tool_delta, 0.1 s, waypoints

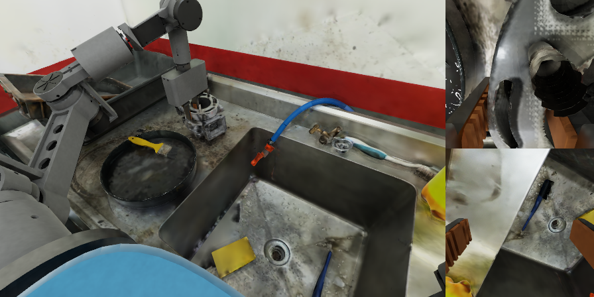R 300 356 50, 0 100 0, -98 0 17, 68. L -122 396 573, 0 100 -1, 60 0 80, 28. Base. Head 36 46. Camera 788, -4 70 71, 100 6 0

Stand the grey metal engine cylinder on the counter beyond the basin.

R500500500499500500501 L500500500501500500522 B500500500 E500500
